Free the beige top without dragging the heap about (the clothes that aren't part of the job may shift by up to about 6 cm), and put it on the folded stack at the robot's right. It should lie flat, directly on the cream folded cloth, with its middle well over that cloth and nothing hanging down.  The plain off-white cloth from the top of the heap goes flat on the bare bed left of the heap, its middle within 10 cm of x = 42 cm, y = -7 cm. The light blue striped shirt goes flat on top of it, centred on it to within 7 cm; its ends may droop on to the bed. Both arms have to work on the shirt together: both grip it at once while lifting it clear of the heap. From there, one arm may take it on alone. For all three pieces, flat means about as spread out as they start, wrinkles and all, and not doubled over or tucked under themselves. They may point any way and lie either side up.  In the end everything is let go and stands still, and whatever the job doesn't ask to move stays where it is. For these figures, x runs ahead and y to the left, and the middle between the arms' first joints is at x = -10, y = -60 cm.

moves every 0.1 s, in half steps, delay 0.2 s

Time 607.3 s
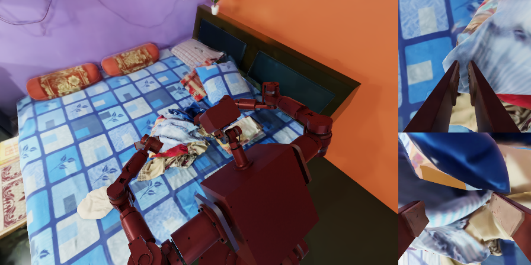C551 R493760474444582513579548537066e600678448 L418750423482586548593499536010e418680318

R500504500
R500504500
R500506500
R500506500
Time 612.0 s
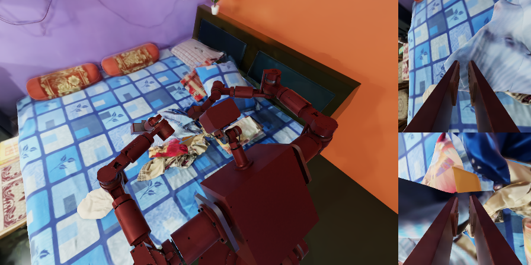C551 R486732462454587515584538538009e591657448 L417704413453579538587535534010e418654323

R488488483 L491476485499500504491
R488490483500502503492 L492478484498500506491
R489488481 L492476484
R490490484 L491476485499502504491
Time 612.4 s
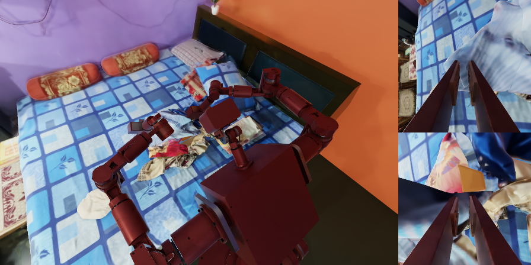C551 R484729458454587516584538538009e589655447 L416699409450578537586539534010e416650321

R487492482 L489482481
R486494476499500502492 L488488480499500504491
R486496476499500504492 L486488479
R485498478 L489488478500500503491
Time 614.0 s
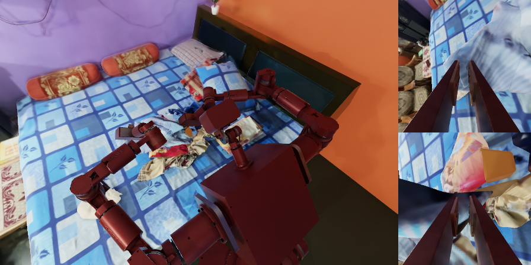C551 R473726439447584514581546536009e581654443 L406690392443574536582548532010e405646310

R491498485 L491492485
R490500487500500503492 L491494485
R486500479 L489492481498500503491
R486498476499500504492 L486490479
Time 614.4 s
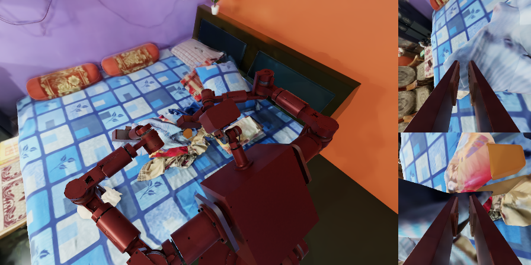C551 R470725435445582514580547536009e579654442 L404688388442573536581549531010e402646307

R486498476 L486490479500500503491
R486500476500500503492 L487490477500500503491
R484498475 L487490477499502504491
R484498475499500504492 L486490479
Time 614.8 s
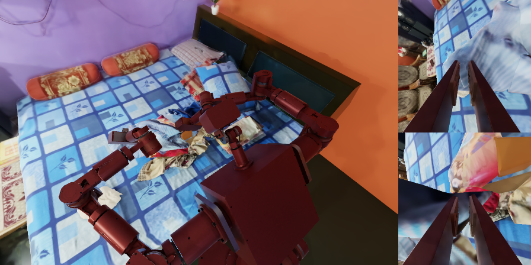C551 R467725430443581514579550535009e576654440 L402687383441572535580551530010e400645303

R484498475 L486490479
R491500485 L493494487500500503491
R491502485500500503492 L493496487
R487502482 L488496483500500503491
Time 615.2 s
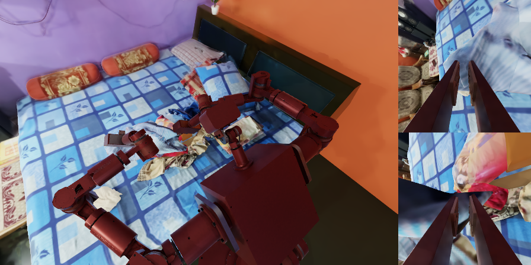C551 R464724425441580513578552534009e574654438 L399685379440571536580553529010e397645299

R485502478499500504492 L485494478
R485502478 L486494479498500503491
R485504478499500504492 L486496479
R484502475499500504492 L486496479500500503491
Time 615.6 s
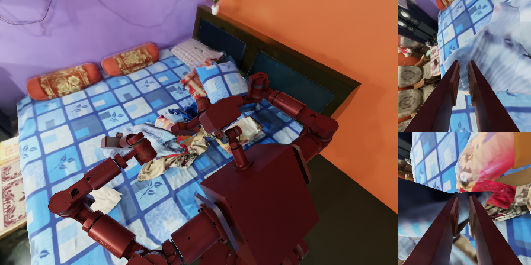C551 R461725421439578513577554534009e571655437 L397684375438570535579554529010e396645296

R484502475499500504492 L485496478
R485502478499500504492 L486496479500502503491
R486506479499500504492 L487498482e491520485
R485508478499500504492 L485500480499500504491e491522485
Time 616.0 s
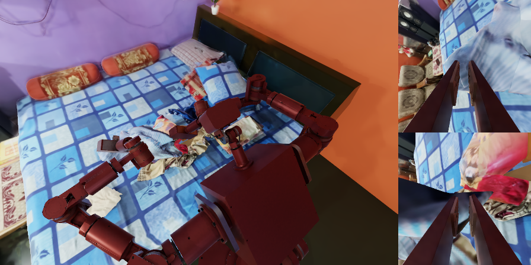C551 R458725416437577513575557533009e569656435 L394683370437569535578556529010e394646292

R485510478499500504492 L485504480
R485508478499500504492 L485502480
R485508478499500504492 L485502480500500503491
R485510478498500506492 L485502480
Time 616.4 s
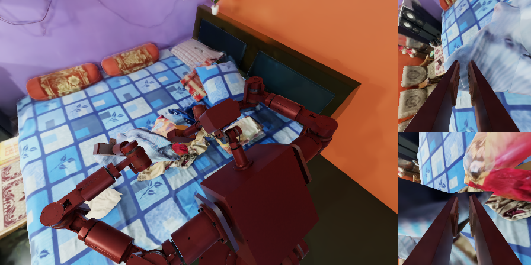C551 R455727411434574512573560532009e566659433 L391684366436568535577557528010e392649289

R485510478499500507492 L486502479499500502491e492524481
R485508480 L485502480499502502491e492526484
R485510478499500504492 L487506482
R485510478498500506492e493528489 L485508480500500503491
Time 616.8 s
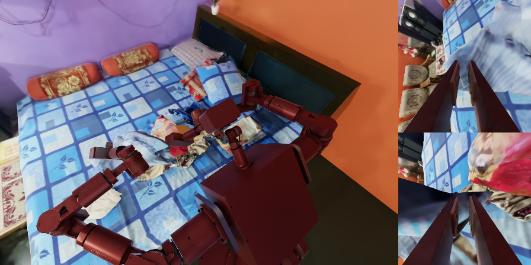C551 R451729406431572511571563531009e564661430 L388684362435567535576559528010e390652285

R485510480499500504492e494530488 L485508480
R485512480499500504492 L485506480500500503491
R485512478499500507492 L487506482499502504491e497526482
R485512478499500507492 L487506482e495530483
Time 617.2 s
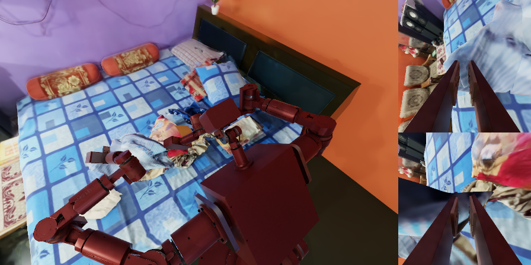C551 R448731402429569511569566531009e562666428 L385686358434566536575560528010e388655280

R485512480499500504492 L487508482
R485512480499500504492 L484506482
R490506487 L489504488
R490508487499500504492e499528489 L492504488500500503491e499524492
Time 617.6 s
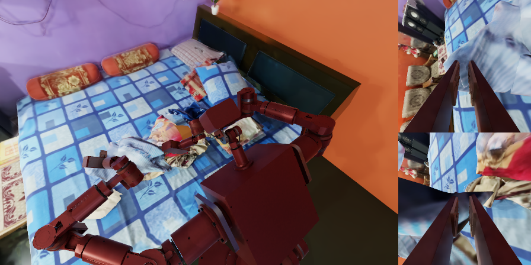C551 R445733398426566510566569530009e560670425 L382688354433566536575561527010e387659276

R487512482e498536486 L490506484e500530487
R486514479499500504492 L487510482498500503491
R486512479499500507492 L485510480
R486514479498500506492 L487510482
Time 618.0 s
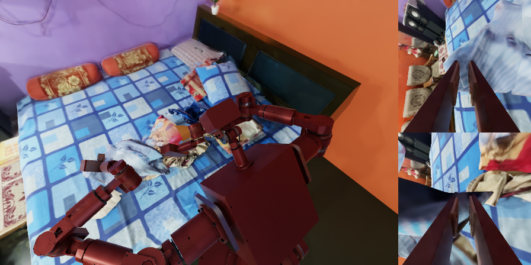C551 R443736394424564510564571529009e559675422 L380689351433565535574562526010e387663272

R486514479499500504492 L487510482500502503491e500528477
R485512480499500504492 L487508482e500532477
R485512480499500504492e497534478 L487510482
R488516480499500504492e500540477 L487510482498500503491
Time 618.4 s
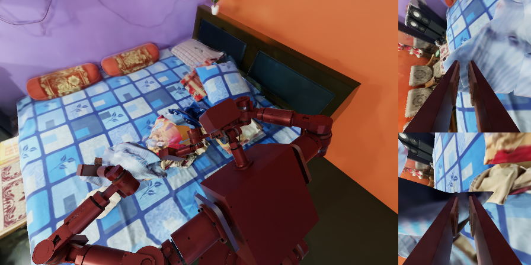C551 R440738390421561510561574528009e558679418 L377691347432564536573563526010e386666267

R488518480499500504492 L488512483
R487518482499500504492 L488514483500500503491e503530480
R487518482501500506492 L488514483e505536478
R488518480501500506492 L491516483500500503491
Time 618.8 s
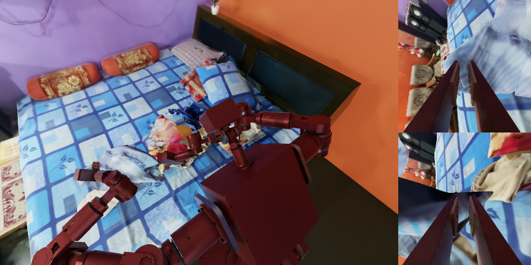C551 R437742386419558510559576527009e557685413 L375693343431563535572565525010e386670262

R488518480499500504492 L490514484
R488518480499500504492e502534471 L488514483499500502491
R488516483499500504492e504536473 L488512483498500503491
R490520484499500504506 L491514485e512542484
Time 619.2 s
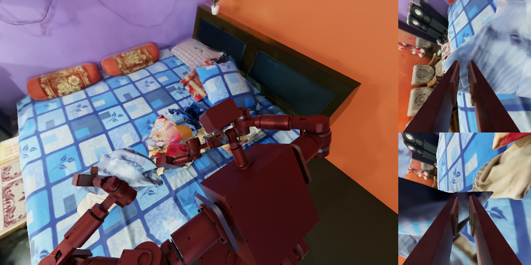C551 R434745382417555510556579527009e556689408 L372697340430562535571566525010e388677258

R490520484499500504500 L491516485500500503491e514544483
R490520484 L494518485
R491518485498500503500 L493516487500500503491
R493516487e504526475 L492514488
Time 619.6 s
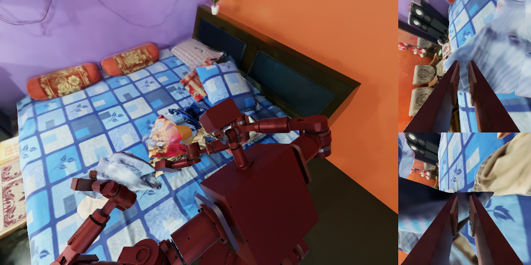C551 R432749379416553509553580527010e557695403 L371700337429561535570567525010e390684255

R493514489500500503500e504526475 L493512489
R493514489 L495508491499500502491
R496510492 L496506492e511522493
R496508492499500502514 L496506492e511524493
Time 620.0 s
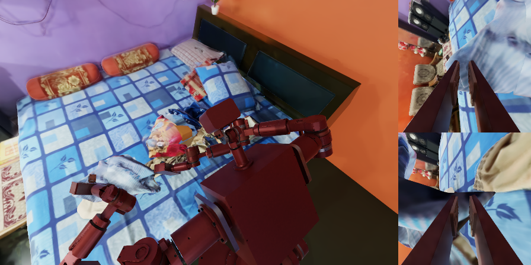C551 R430753376415551509552582526010e557699398 L369703334428560535569568525010e391687251

R495508493500500503508 L498508493500500503491
R495508493e505516481 L495506493
R495508493499500502500e507524478 L497506495
R498510493 L497504495
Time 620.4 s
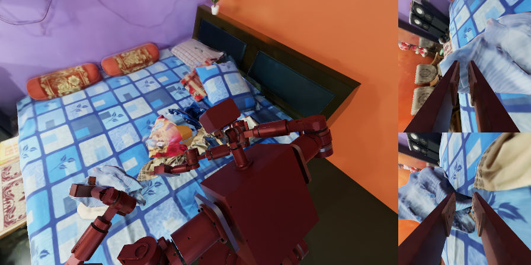C551 R429754375414550509550582526019e557700395 L368704332427559534568570524010e393691249

R499508494 L497502495e510520497
R498498496499500502515 L497494498e509522505
R498490499499500502515 L502492501
R500486500500500500515 L502486501
